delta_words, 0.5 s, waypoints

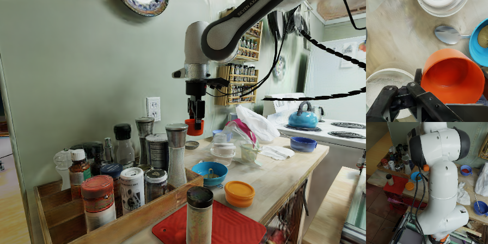R 45 142 643, -1 100 0, 20 0 -98, 73. Camera 303, 0 19 98, 100 -1 0

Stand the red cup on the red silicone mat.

R right 58 down 29 near 208 ccw 7 close 41
